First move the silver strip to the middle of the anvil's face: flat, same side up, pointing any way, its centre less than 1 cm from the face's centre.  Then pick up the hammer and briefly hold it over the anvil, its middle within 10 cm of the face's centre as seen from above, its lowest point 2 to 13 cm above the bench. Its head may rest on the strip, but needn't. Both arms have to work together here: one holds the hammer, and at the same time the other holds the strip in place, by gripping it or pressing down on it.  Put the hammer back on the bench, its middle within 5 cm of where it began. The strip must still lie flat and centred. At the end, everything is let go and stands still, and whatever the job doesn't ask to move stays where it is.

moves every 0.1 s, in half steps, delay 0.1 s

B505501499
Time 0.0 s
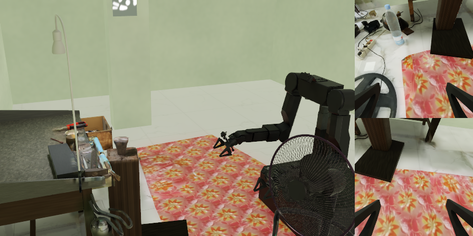C520 R563765807417553483472487595099e673743848 L605769683422554470472511595099e719743711

R497492503 L501504504 B510501497
R497492503 L501504504 B515502495
R497492501 L499504504 B518503495
R497492501 L499504504 B520503494
R497492503 L501504504 B520504494
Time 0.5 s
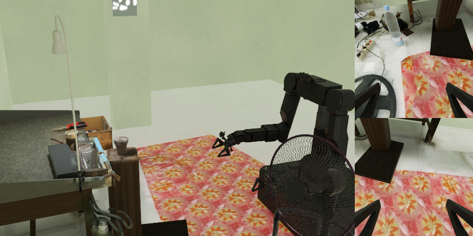C520 R560765806417553483473487595099e670743847 L601769683421554471472511595099e716743709

R497494501 B520504494
B520504494
B520504494
B520503494
B519503494
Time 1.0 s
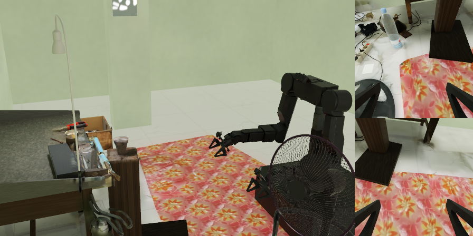C520 R554765806417553485474487596099e665743845 L594769682421554472474511596099e709743707

B519503494
B519504494
B519504494
B520504494
B520504494
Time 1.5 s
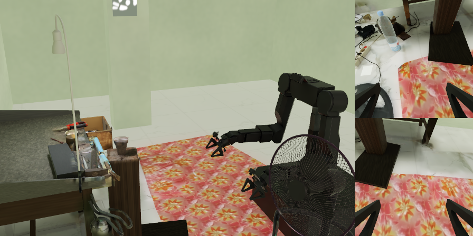C520 R550765807417553486475487596099e661743844 L587769682421554473475511596099e703743705

B520504494
B520504494
B520504494
B520503493
B520503493
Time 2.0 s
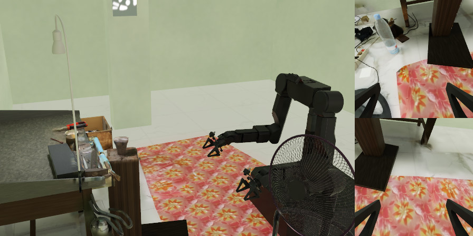C520 R544765807416553487477487596099e656743842 L579769681420554474477511597099e695743703

B519503494
B519504494
B519504494
B519504494
B520504494
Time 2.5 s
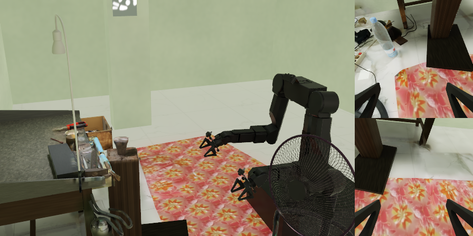C520 R539765807416553489478487597099e652743841 L573769681420554476478511597099e689743701

B520504494
B520504494
B520504494
B520503494
B520503494
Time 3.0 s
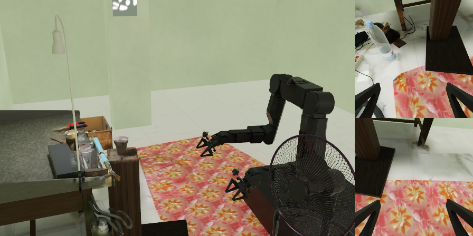C520 R534765808416553490480487597099e647743840 L566769681419554477480511597099e682743699

B520503494
B519504494
B519504494
B519504493
B519504494
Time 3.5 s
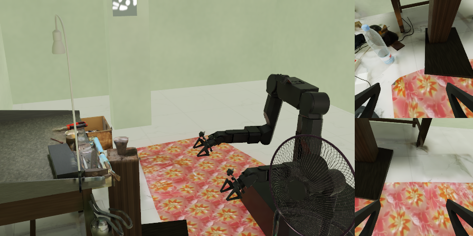C520 R528765808416553491482487597099e641743838 L558769681419554478481511598099e674743697

B520504494
B520504494
B520504494
B520503494
B520503494
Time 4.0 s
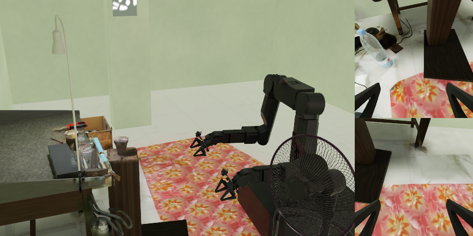C520 R522765809416553493483487598099e637743837 L550769681419554480483511598099e667743695

B519503494
B519503494
B519503494
B520503494
B520504494
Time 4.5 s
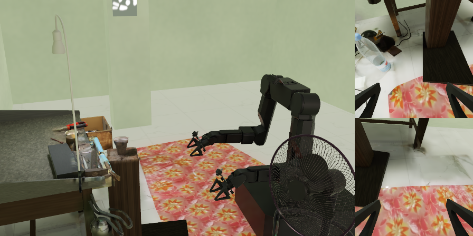C520 R517765809416553494485487598099e632743836 L543769682418554481485511598099e660743693

B520504493
B520503493
B520503494
B519503494
B519503494
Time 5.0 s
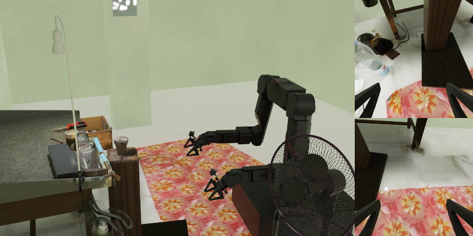C520 R512765810416553495486487598099e627743835 L536769682418554482486511598099e653743692

B519503494
B520503494
B520503494
B520503494
B520503494
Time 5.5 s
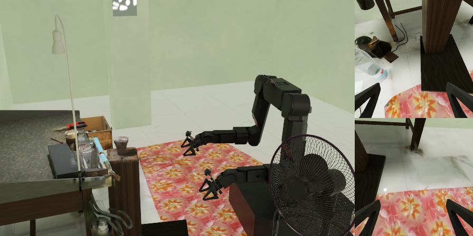C520 R507765811416553497488487598099e622743834 L528769682418554483488511599099e646743690

B520503494
B520502494
B520502494
B520502494
B520502493
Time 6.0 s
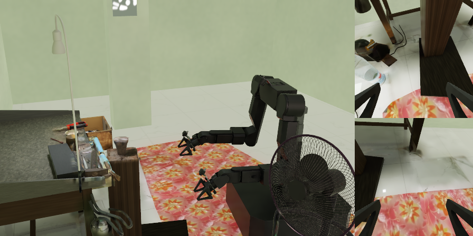C520 R501765811415553498489487599099e617743832 L521769683418554485489511599099e639743689

B520502494
B520502494
B519501494
B519501494
B519501494
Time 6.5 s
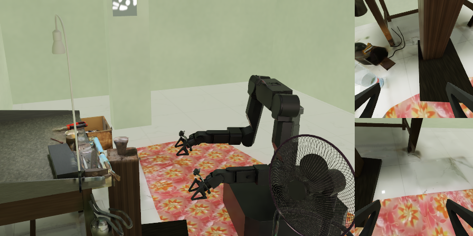C520 R496765812415553499491487599099e612743832 L514769683417554486491511599099e632743688

B520501493
B520502494
B520502494
B520502494
B520501494
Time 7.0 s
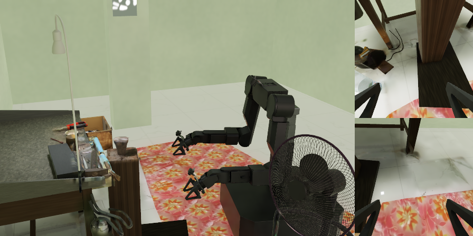C520 R491765813415553501493487599099e608743831 L507769684417554487492511599099e624743687

B520501494
B520501494
B520501493
B520502493
B515501495
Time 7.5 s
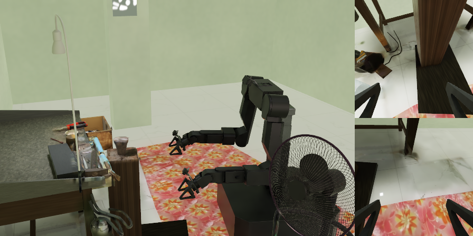C520 R486765815415553502494487599099e603743830 L499769685417554489494511599099e618743686

B510500497
B506500499
hold
hold
hold
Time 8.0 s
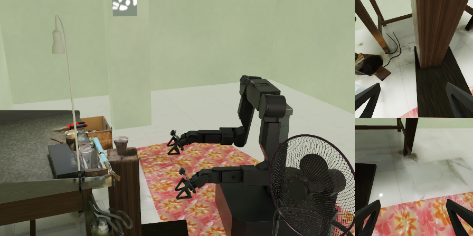C520 R484765815415553502495487599099e600743830 L497769685417554489494511599099e614743684

hold
R501486490500498498500 L496488496498504498500
R502472478500496496500 L493476489494506498500
R499442458498492498492 L486450475488512497495
R499420436496486496492 L477422464484518497495
R494398419496484498488 L466394455480520498492
R491388413494484500492 L463386457478522498495
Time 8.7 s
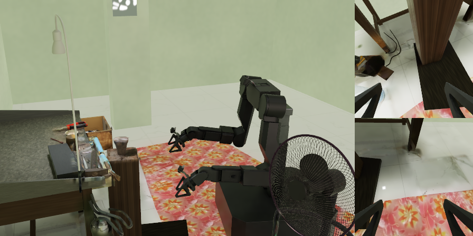C520 R486754807421562498487487598088e597742829 L496761680421562494507519598092e610739676

R495390409494484500488 L465386459478524498492
R497394413494484498493 L467390457478524496494
R499394412494484498489 L469392455478524496492
R497392413494484498493 L469392455478524496495
R499394412494482498489 L470396453476524494492
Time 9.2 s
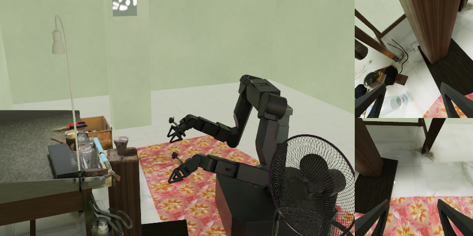C520 R487732788428568487475492596068e583740822 L489737671426567501531533589080e599727658

R499396414494484498493 L470400453476522494494
R501396416494484496489 L470402451479522492492
R501398412494482496492e378422550 L474410450479522490495
R499398412494484498488e321336652 L472408444479518490492
R494410447518482501493 L472408446479518490494
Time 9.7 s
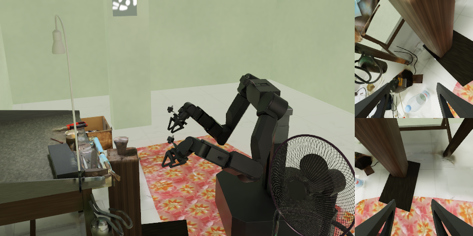C520 R489708763438572468461506592049e560725819 L484713662432573505553545572067e585708644

R490420453518488501489 L472410446479520490491
R497422415506490500493e395348483 L474410448481520490494
R501448410502496502491e426392452 L476422450483514491492
R492458423501504508495 L482436452487510491495e474402472
R494466425500506506500 L485446461489512491500e480404476
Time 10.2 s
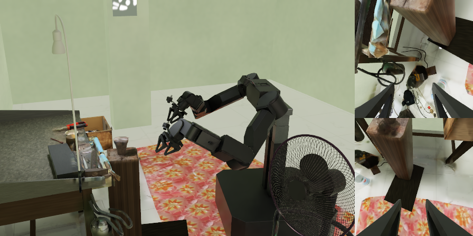C520 R487690751436571471459500591034e532689831 L477692655438578506569550552054e574686637

R498484450e471444460 L493468461488504493500
R492476453502504506495e471438460 L490462469492504495495
R488470447501510508495 L492462473489512491495
R490470429501508508500 L482440469491510493500e476410496
R499480440 L484450479496504498500e489426493
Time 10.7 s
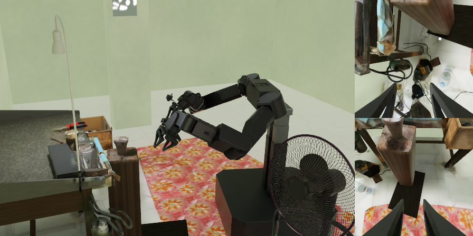C520 R486685737432568473464500593029e525678819 L475681649443582504576551539049e570671635

R493484457500504504495e485446459 L496474476492502495500
R489484467500510504495e487438463 L502492472494502494500
R487474467503508508500 L498482478496500496500
R495480458 L493470487496502500500e498454498
R497490466500502502500e495460465 L495480492e500456498
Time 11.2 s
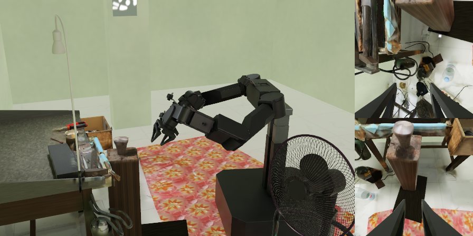C520 R486681727429566475467500594024e523669808 L473676646445583505579551534049e567661635

R494490479e494450477 L501488484494500498500
R491480485504504506500 L504492478
R498490480 L501492482
R500494476500502502500 L501488486498500498500
R500492478e500464476 L499488490e504468498
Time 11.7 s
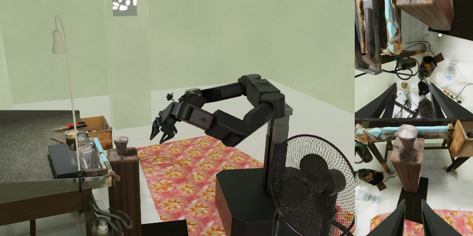C520 R485680723428565476469501595024e522663803 L474675644446584503581550532049e567655635

R495488482502502504500e500456478 L497486492498500500500e504466498
R493480487503502508500 L503490484494498500500
R499490488 L505494482
R501498492 L505498488
R498498496 L503496492
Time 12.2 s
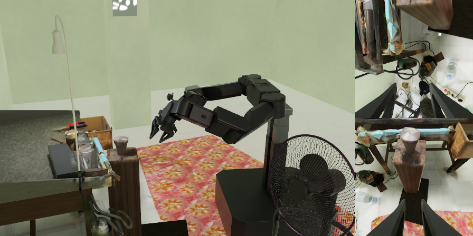C520 R485679722427564477470500595024e522659801 L473674645446584503581550531049e567652635

R498498494 L503498492
R498498496 L501496492
R498496494 L500494494
R500496496 L500496496
hold
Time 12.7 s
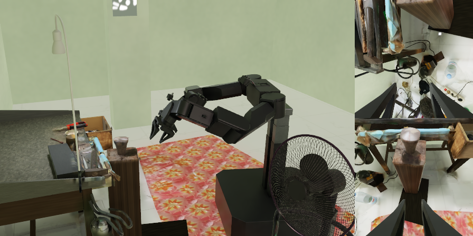C520 R485679721427564477470500595024e522658800 L473673644446584502581551531049e567652635

hold
hold
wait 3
B505501500
B510502500
B514503500
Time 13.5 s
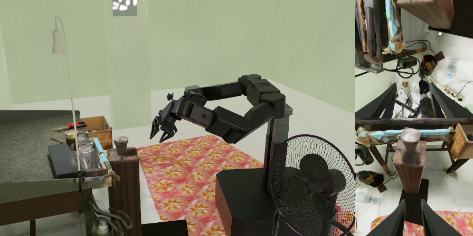C520 R485679721427564477470500595024e521658800 L473673643446584502581550531049e566652635

B518505500
B519505500
B519505500
B519506500
B519506500
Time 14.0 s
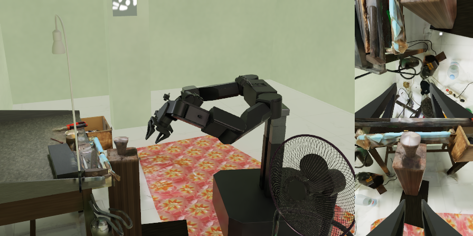C520 R479679719427564477470500595024e516658798 L467673642446584502581550531049e561652633

B519506500
B519506500
B519506500
B519507500
B519507500
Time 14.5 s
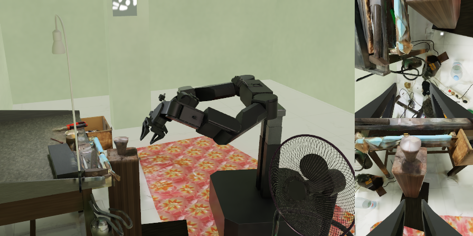C520 R473679717427564477470500595024e510658796 L461673640446584502581550531049e555652631

B518507500
B518507500
B518507500
B519507500
B519507500
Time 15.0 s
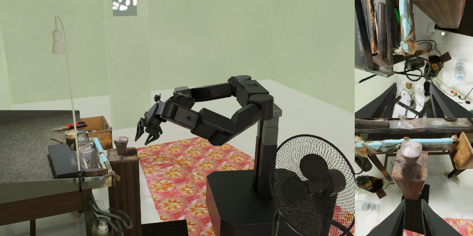C520 R468679715427564477470500595024e505658794 L456673637446584502581550531049e550652629

B519507500
B519507500
B519506500
B519506500
B519506500
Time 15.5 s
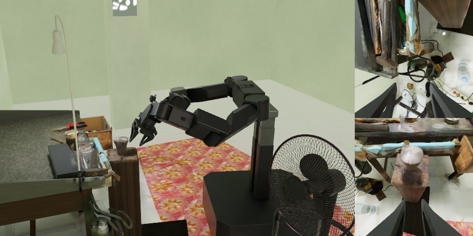C520 R462679712427564477470500595024e499658792 L450673635446584502581550531049e544652626

B519507500
B519507500
B518507500
B518507500
B518507500
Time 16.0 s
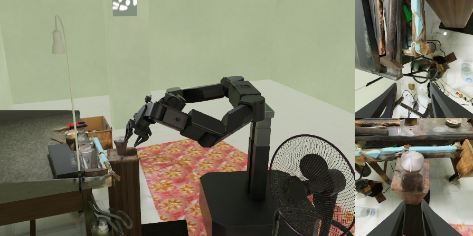C520 R456679710427564477470500595024e493658789 L444673633446584502581550531049e538652624

B519507500
B519507500
B519507500
B519507500
B519506500
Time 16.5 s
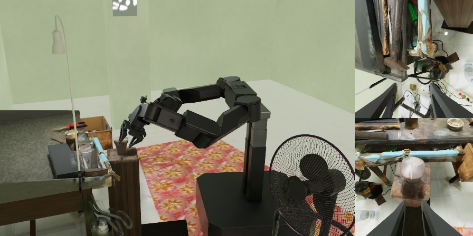C520 R450679708427564477470500595024e487658787 L438673631446584502581550531049e532652622

B519506500
B519506500
B519507500
B518507500
B518507500
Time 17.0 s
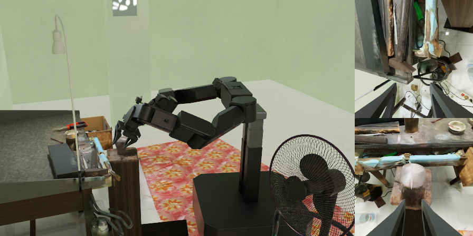C520 R445679706427564477470500595024e481658785 L433673629446584502581550531049e527652620

B518507500
B519507500
B519507500
B514505500
B509504500
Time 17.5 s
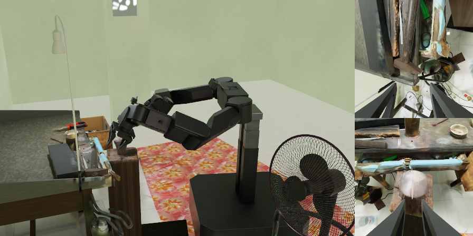C520 R439679704427564477470500595024e477658783 L427673626446584502581550531049e522652618

B505502500
hold
hold
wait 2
R486520495 L484516503500506502500
R473538490500502498500 L470534504498512504500
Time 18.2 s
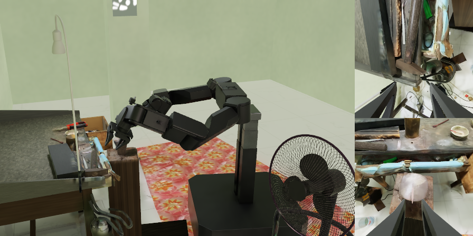C520 R437678703425562477470499595024e475660782 L425675623446584500580552529049e519651618

R473558492500504494500 L456544519506516502500
R476562494499504492500 L453552530504518502500e470482526
R482550495498504494500 L462546523502516500500e476474522
R486536497498504494500e503520492 L476530502494510500500
R494534498e502516496 L473510510500506504500
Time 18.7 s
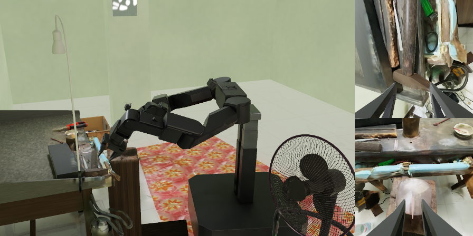C520 R431687701425563478472500596024e476666780 L417686624444583508582553521049e515650621

R498530500 L475510514498508502500
R502532500 L479510514498508500500
R504532500 L481504511498506502500
R504524500 L485498509
R504524500 L491496509
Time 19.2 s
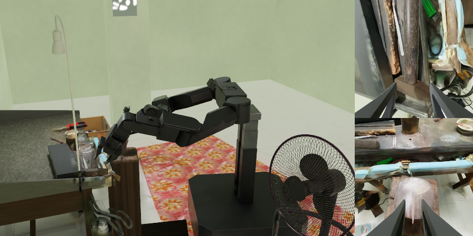C520 R430690701425563479473500596024e476669780 L414690625444582510583554516049e512648624

R504528500 L491492511
R504532500 L491490513e496482506
R502534500 L491490513e496482506
R502526502 L496488502
R504520500 L497492508
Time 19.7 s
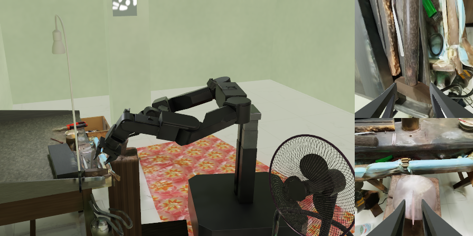C520 R430693701425563479472500596024e476671780 L413690625444582510582554516049e512647624

R504514500 L497496508
R504514500 L497496510
R504514500 L498496506
R504514500 L498498502
R504514500
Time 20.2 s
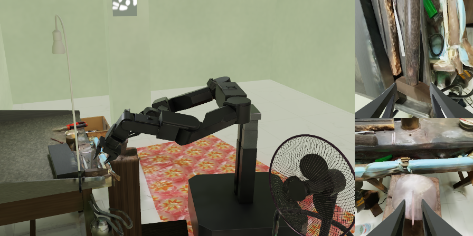C520 R430693701425563478472500596024e476671780 L413689625444582510582555516049e512646624

R504512500
R504512500
R502512500
R504512500
R504512502
R504512502
R502512502
R504512502
R504512502
R504512502
R504506502502500498495
R504502502502500498495
R502502500502500498490
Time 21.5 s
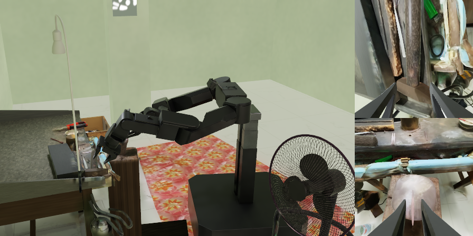C520 R430693701425563479473501596019e477671780 L412689626444582510582555515049e511646625

R502502500502498498490
R502502500502498498492
R502502500502500498495
R502502500500500498495
hold
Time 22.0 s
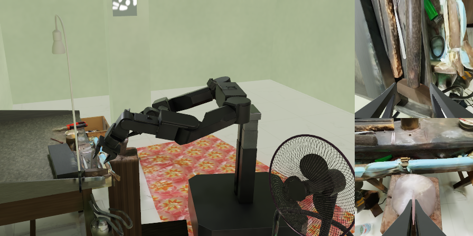C520 R430693701425563478472500596003e477671780 L412689627444582510582555515049e511646625

R502502504
R500502504
hold
R500492504502500498505
R500482504
R496472502 L492512503
R492464501 L481524507
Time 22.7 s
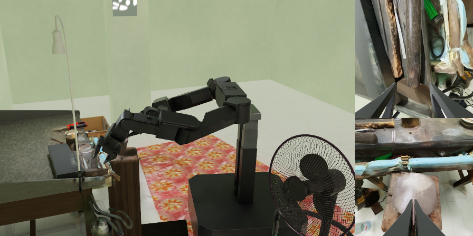C520 R431693701427565479472500596003e476670780 L411689627443581511582555516049e510646626

R482466501 L479532510
R470466498500502504500 L485536507
R466476497 L490532499
R470478496 L492534495
R482488497 L496534500
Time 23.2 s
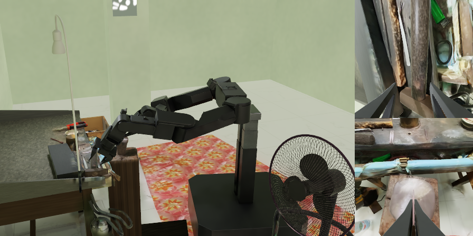C520 R427693701428567480472499596003e476669779 L406693628442581511581556516049e507646629

R490492497 L498530502
R496494496 L500528500
R496498496 L500530498
R496498496 L500532502
R498504498 L502530502
